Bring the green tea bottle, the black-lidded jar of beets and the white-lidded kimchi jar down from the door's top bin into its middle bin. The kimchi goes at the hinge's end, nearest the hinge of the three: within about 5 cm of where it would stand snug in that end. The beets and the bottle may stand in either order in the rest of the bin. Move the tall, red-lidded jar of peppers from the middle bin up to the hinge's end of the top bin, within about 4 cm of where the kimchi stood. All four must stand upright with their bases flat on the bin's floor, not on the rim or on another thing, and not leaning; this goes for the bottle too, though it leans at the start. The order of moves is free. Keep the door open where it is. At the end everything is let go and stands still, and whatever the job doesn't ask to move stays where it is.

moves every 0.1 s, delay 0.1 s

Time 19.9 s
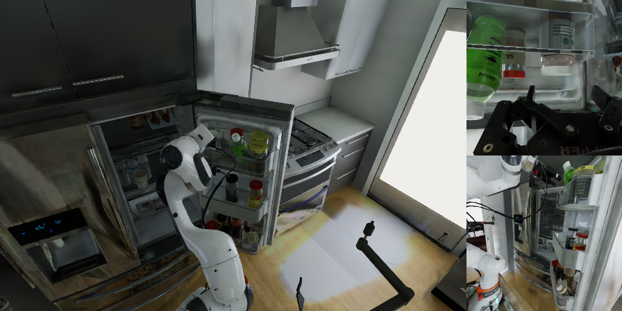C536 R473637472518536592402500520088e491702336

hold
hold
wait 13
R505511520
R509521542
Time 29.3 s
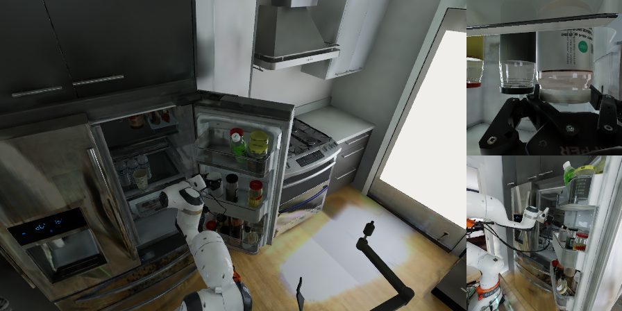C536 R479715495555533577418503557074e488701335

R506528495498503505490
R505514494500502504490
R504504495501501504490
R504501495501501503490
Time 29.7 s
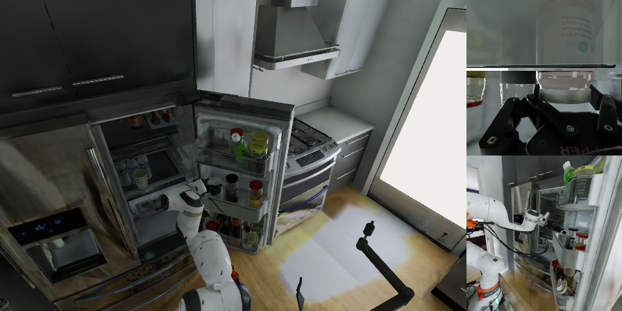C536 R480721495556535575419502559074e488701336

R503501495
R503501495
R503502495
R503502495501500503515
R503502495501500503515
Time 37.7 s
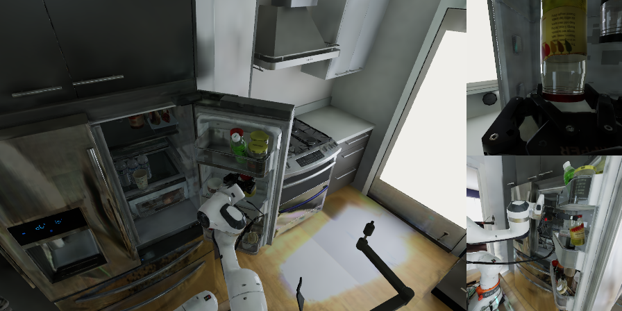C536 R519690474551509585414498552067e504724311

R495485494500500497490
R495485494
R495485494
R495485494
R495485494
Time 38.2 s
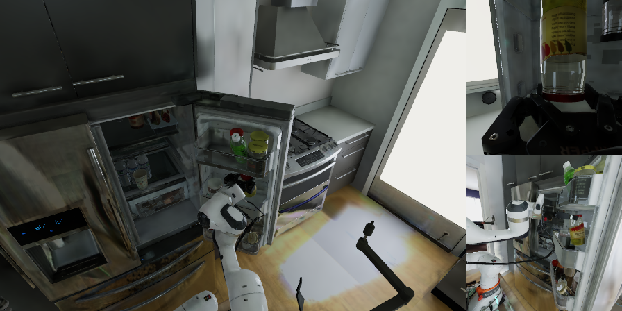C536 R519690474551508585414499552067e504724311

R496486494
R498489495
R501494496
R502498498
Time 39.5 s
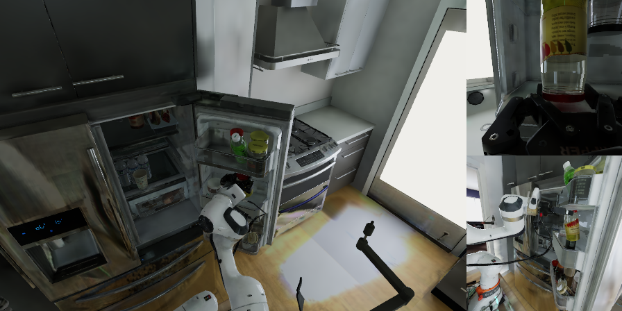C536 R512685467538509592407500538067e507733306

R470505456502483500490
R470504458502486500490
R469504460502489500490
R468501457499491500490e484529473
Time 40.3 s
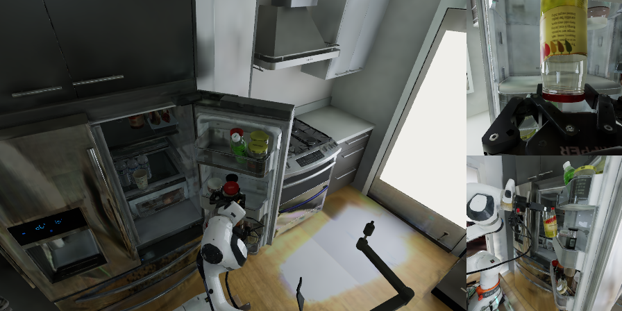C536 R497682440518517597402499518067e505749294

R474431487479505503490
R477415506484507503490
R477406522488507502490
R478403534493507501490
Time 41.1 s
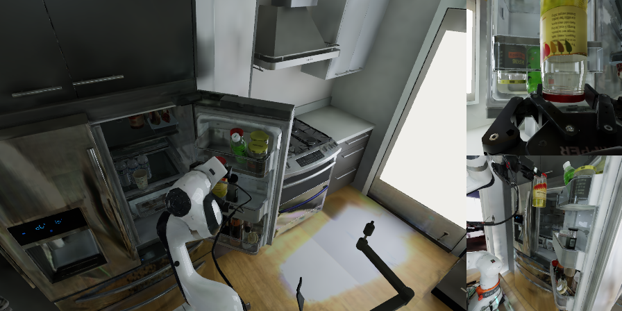C536 R486637437523534591403500525067e490714312

R490420547500504500490
R491427555502504500490
R494433563503505500490
R497447572506506499490
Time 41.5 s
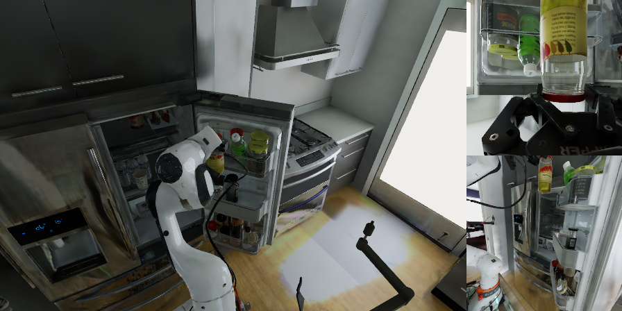C536 R483617446524531592403500525067e482701328

R498459577508507498490
R499474581509508497490
R501485582510509497490
R500501579507512499490
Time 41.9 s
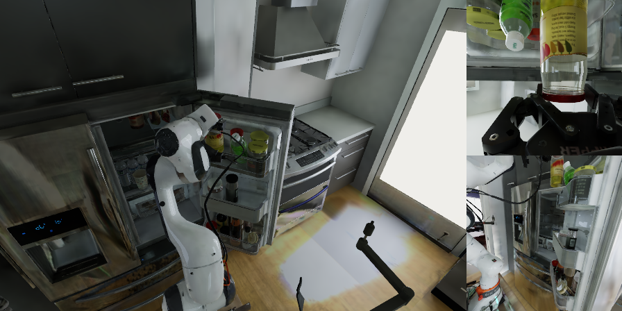C536 R482609465528526592404502529067e474695343

R499513575505514500490
R495530562501517501490
R493542550497518502490
R492553536495518503490
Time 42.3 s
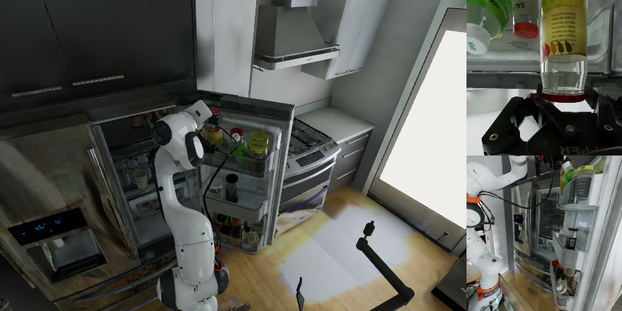C536 R479617482537527589408501538067e469693350

R491562524494517503490
R495559515496514502490
R498555510497511502490
R505543505500508501490
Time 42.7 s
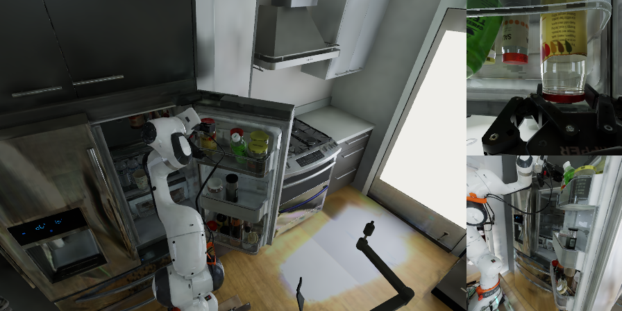C536 R473633488545535582412502548067e467693350

R511532501501506500490
R513518499503505499490
R513508500504504499490
R511504502504503499490
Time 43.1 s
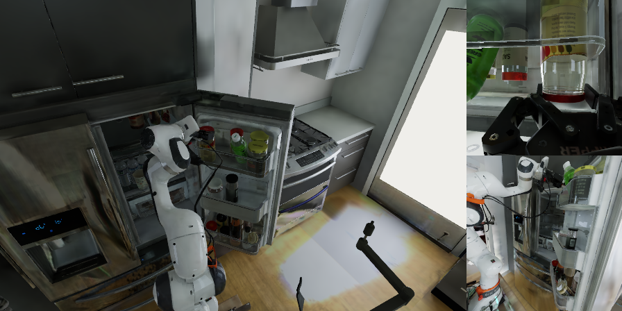C536 R473640487546537581413502549067e468693347

R510503505504503498490
R509503508504504498490
R508503509504504498490
R508503509504504498490
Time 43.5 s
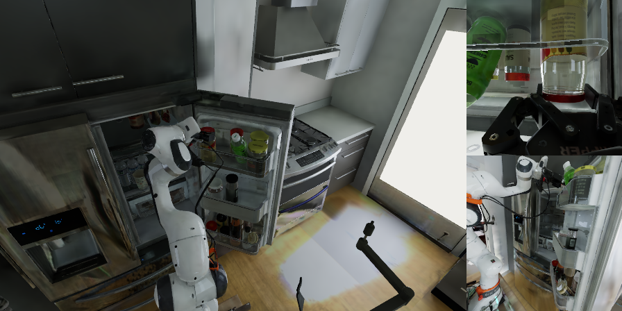C536 R474640486546537581413501549067e469693346

R508503509504504498490
R507503508503503499490
R505502505
R503502503
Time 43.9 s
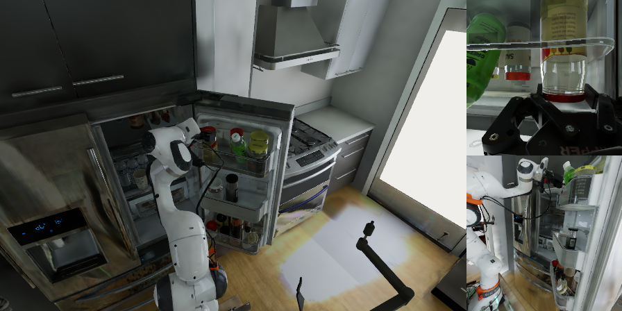C536 R475640488548533581414501551067e469693346

R502502501
R501502501
hold
hold
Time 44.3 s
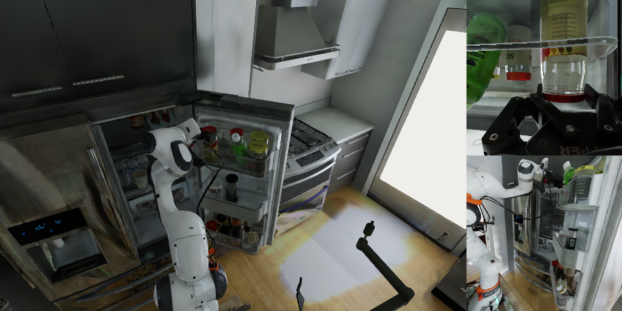C536 R476640488549533581414501552067e469693345

R500501501499500500514
R500501501499500500514
R500501501499500500514
R500502501499500500508
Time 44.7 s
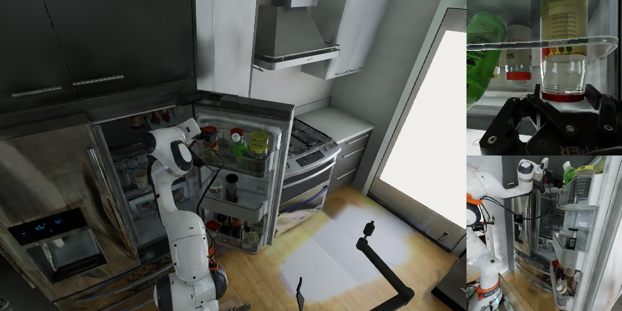C536 R476640488549533581414501552081e469693345

R492496485
R485491470500502500500
R487489456502505500500
R493490448504509500500
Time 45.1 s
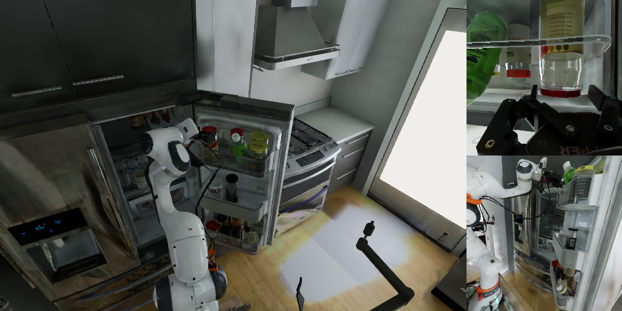C536 R473637484550531581415501552081e469694343

R512499451509516502500
R528510457513521503500
R539518463517525505508
R544523466520526505508
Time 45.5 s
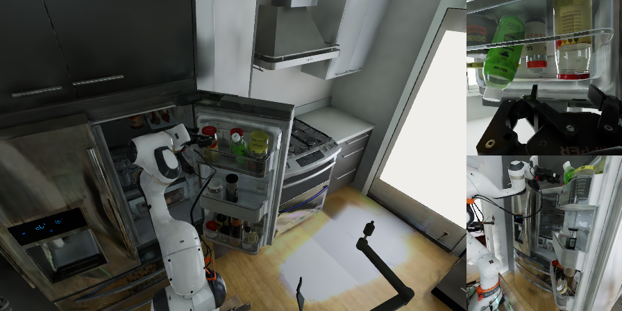C536 R478634472563522574425492566083e468695336

R544523466521525504506
R543523465521524503500
R538521466519521502500
R534519468516519501500
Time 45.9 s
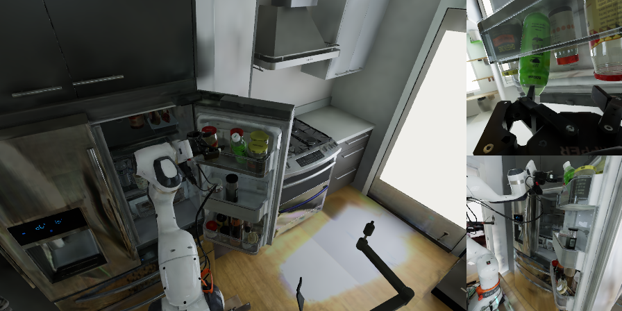C536 R491637464580509560444474579089e466697329

R520514477510512501500
R508510485504505501500
R501507490
R500505491
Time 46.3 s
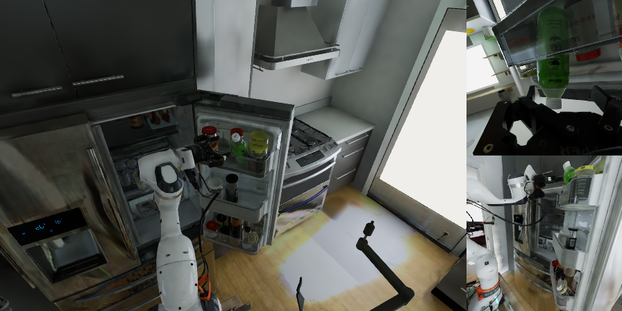C536 R495639461584504554450468581089e465698325

R501505492
R501506493
R501506494
R500505496
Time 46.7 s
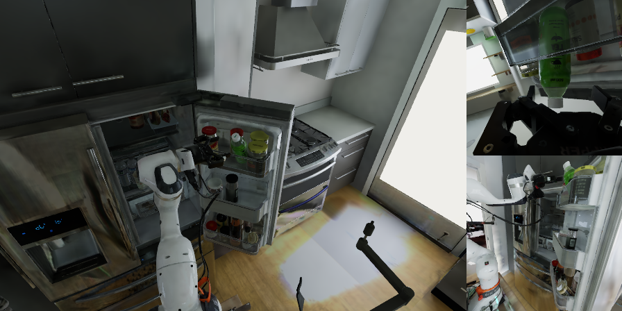C536 R495640459585505553451468581089e465698324

R500503498
hold
hold
hold
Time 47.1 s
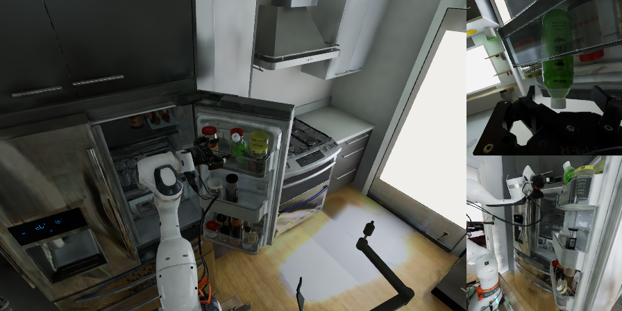C536 R495641459585505553451468581089e466699324

hold
R516502511
R532504521499500502500
R545505530
R550504537499499502500
R539499533
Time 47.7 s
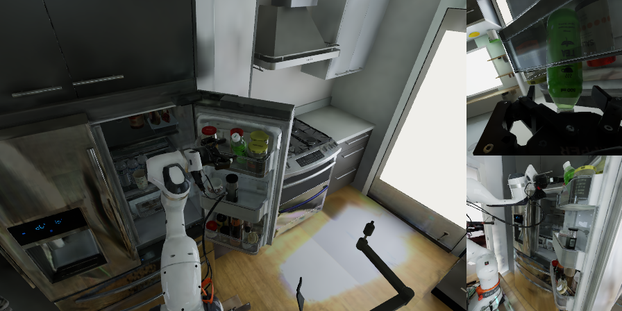C536 R506644463585508552453468582089e467698326

R526494527
R511490518
R505490512
R502490509
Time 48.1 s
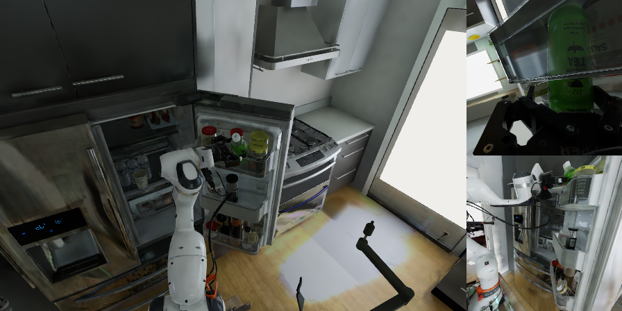C536 R511645467585509552453468582089e467697329

R501490508
R501490508
R502491508
R502491508
R502492508
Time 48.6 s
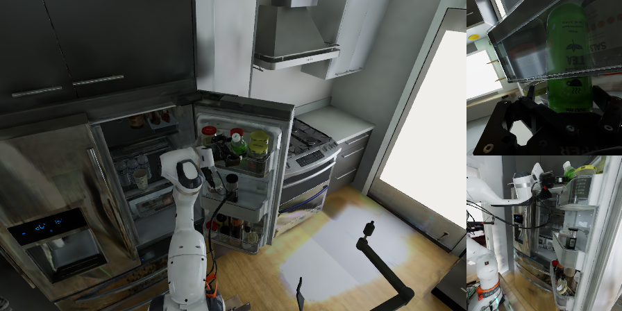C536 R511644468585509552453467582089e467697329

R502494506500499498460
R501496504499499498460
R501498502499499499460
R501500500499500500460
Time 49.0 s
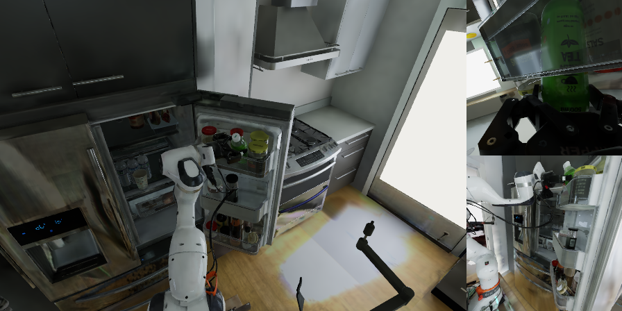C536 R512643470585507553452467581067e467696331

R500500499499500500460
R501500498500500500460
R501500498500500500460
R501500499500500500460
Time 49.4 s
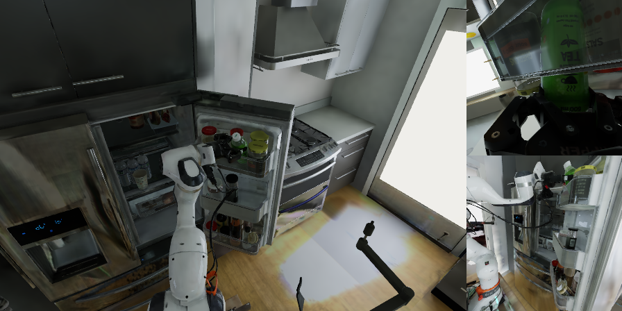C536 R512643470584507553452468581061e467696331

R501492500496500501490
R501484502493500503490
R500475503491500504490
R498466504491500504490
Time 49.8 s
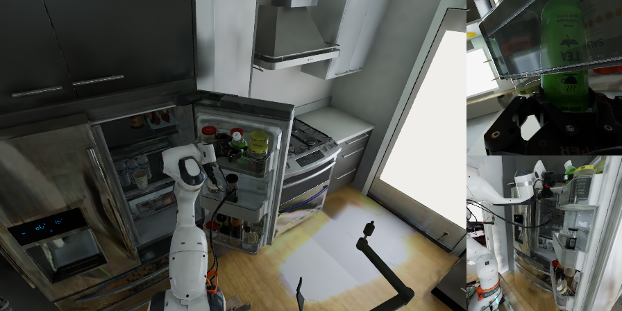C536 R512642470584512553451472583061e467696333

R493460502493499502490
R489459501494499501490
R484461499495498501490
R481463498495497500490
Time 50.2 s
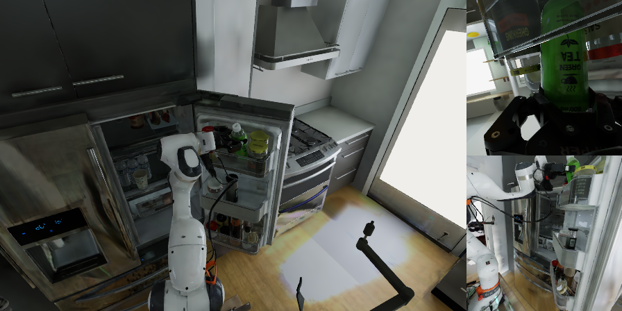C536 R511632470583516553450479584061e466694339

R484472498497498500490
R487480498
R491488499
R494493499
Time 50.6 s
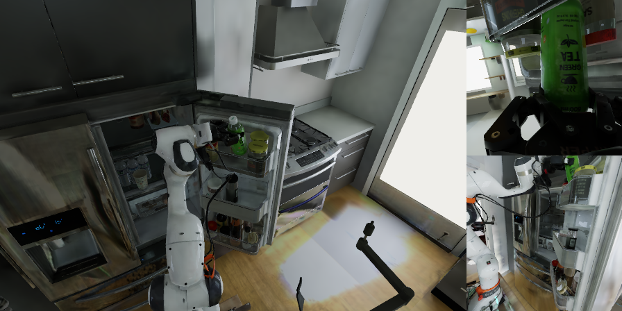C536 R508627470582517555448482584061e465693343

R494494499
R495495498
R495495497
R495495497
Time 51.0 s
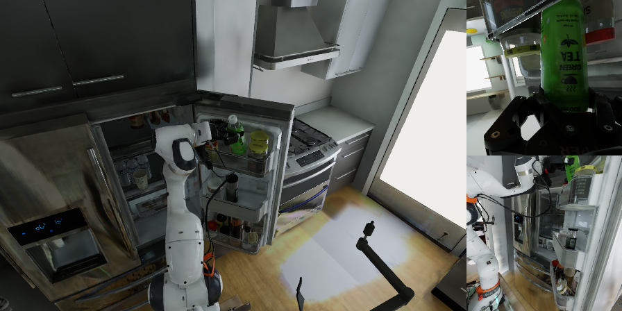C536 R507626470582517555448481584061e465693344

R497496498
R499498499
hold
hold
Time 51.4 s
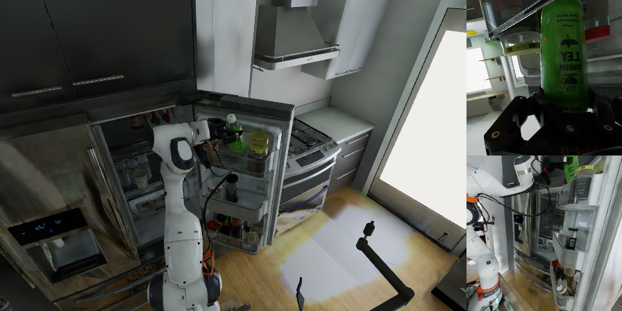C536 R506625470582518555448481583061e464693345

hold
hold
hold
hold
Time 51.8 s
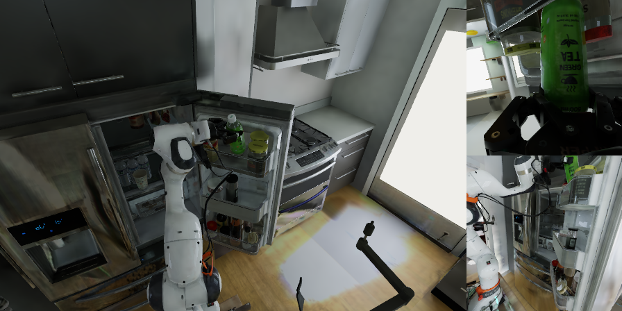C536 R507625470582518554449481584061e464693345

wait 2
R493481497497497496490
R488462493493494492490
R481452483490492490490
R478450476489491489490
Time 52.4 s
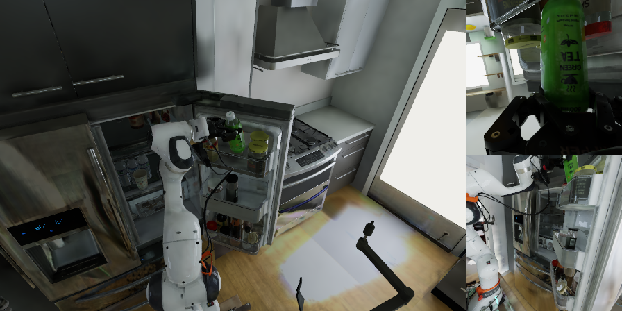C536 R504618467581516557444489582061e463693346

R477470466489491493490
R477490458490492496490
R480517453493493499490
R483536449496493501490
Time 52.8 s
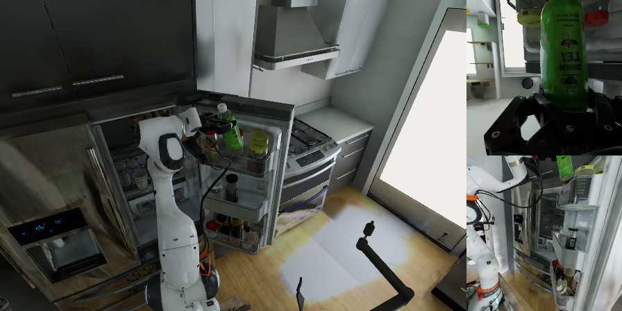C536 R497610456578516561438500579061e464694342

R489555455499493500490
R494569461501493499490
R498578472503493497490
R500581481506493495490
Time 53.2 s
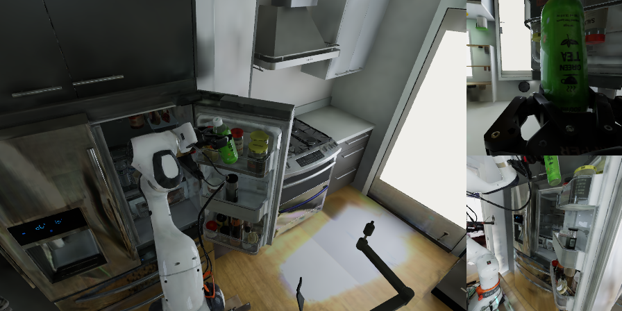C536 R495622445575518564435501576061e469699326

R503582489508493493490
R505583493509493491490
R509586499510493491490
R510587502511492490490
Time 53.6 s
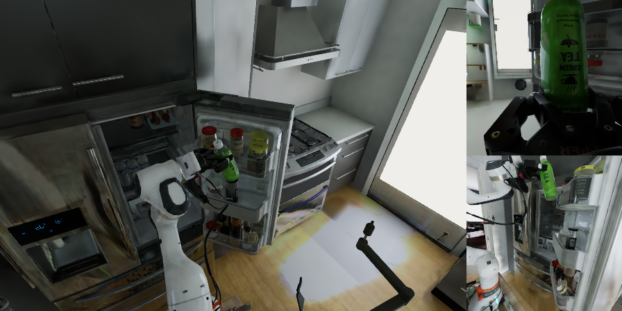C536 R496642442573510568432501573061e477710309

R512587506511492490490e534557454
R512586509512492490490e530555460
R513582515511491491490
R512579520511490492490
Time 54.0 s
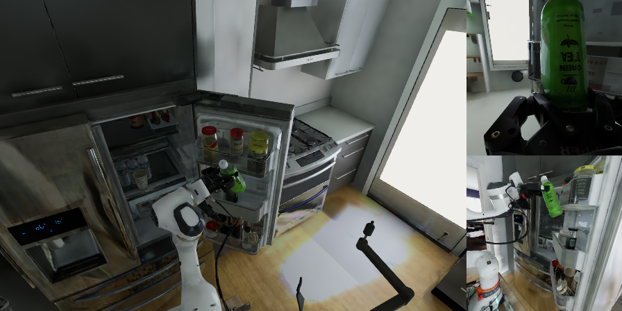C536 R502664446570497571429502570061e483721299

R513572525510490494490
R513565528509491496490
R513556531506491498490
R512549534504491500490
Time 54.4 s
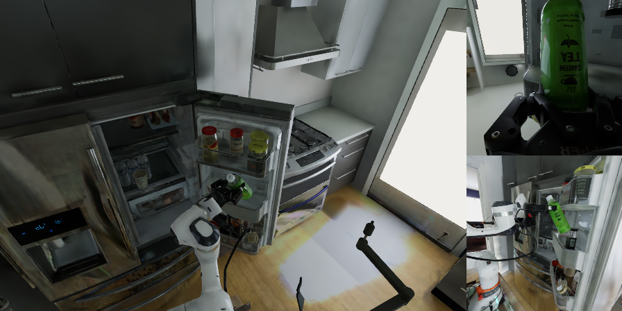C536 R510684455566488574425502567061e488726296

R512544538500490502490
R511541543497490505490
R509538545492490509490
R509533546488489511490
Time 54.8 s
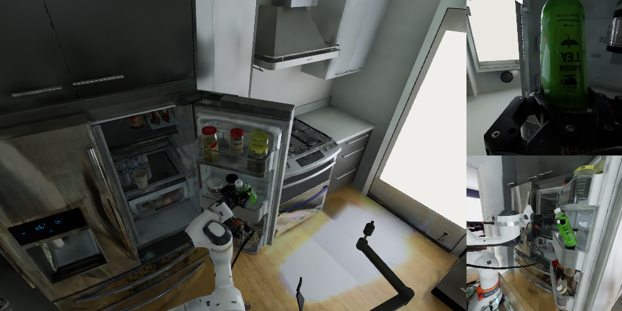C536 R517698464563495578422501563061e491725300

R507528543482489514490
R505525540478490517490
R499520532477491517490
R493517526477491515490
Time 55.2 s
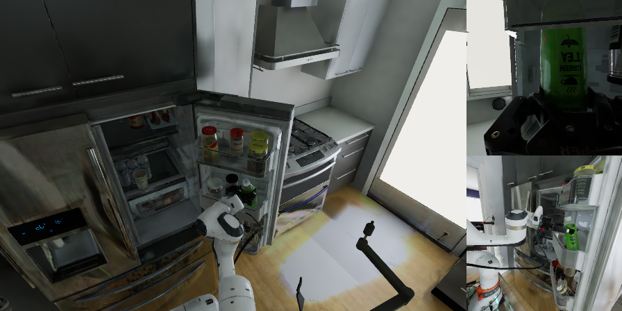C536 R523708472556522580418500558061e495720307

R488519520480492513490
R487524514482494511490
R487527511488495507490
R488529508493496504490
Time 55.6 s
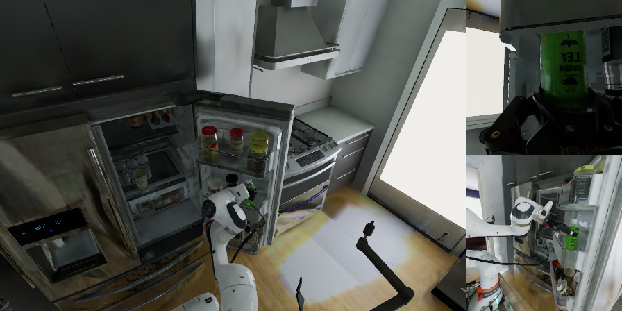C536 R522713475550542576416501555061e496716312

R489521506498496502490
R489514504500497501490
R488509503501497501490
R488507503502497501490
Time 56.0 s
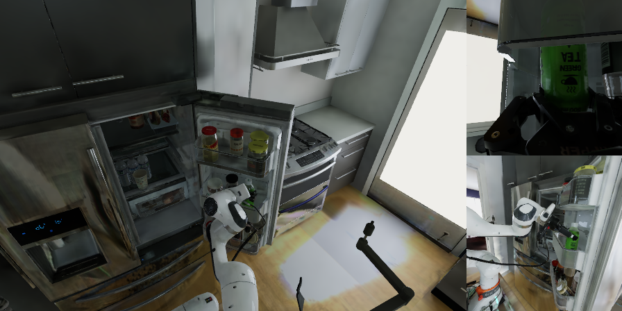C536 R522716476549545575416501554061e496716313

R488507503502497501490
R488507503502497501490
R488507503502497501520
R489506503502497501520
R491506502502497501520
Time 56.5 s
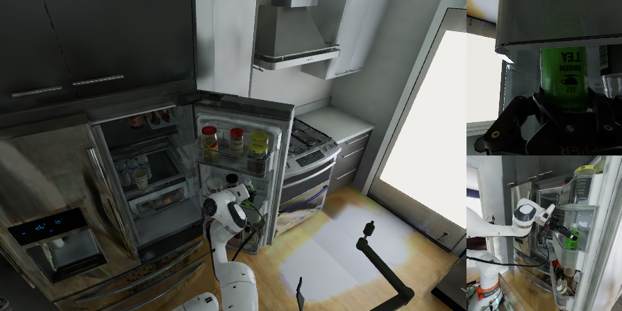C536 R521716477549543576416501554068e497716313

R494508501500498502512
R497510500
R498510499
R499508499
